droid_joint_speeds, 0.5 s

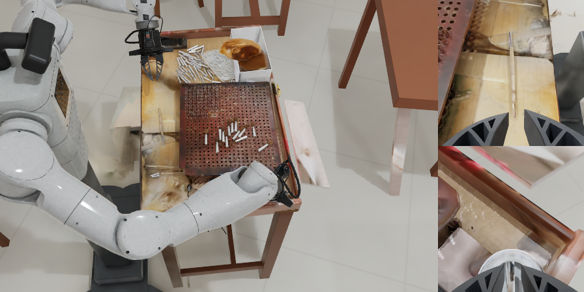R joints 149 60 -159 -60 50 48 17, 608 -122 64, 41 33 -85, 62 -78 0, 13. L joints 141 -21 -127 -103 -25 -7 -79, 247 327 125, 3 -67 -74, -100 -4 0, 22. Camera 366 -681 1203, 6 55 -84, 99 -10 0

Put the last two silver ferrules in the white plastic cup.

[-0.20, -0.32, 0.23, -0.85, 0.47, 0.39, -0.66, 0.67, 0.00, 0.00, 0.00, 0.00, 0.00, 0.00, 0.00, 0.76]
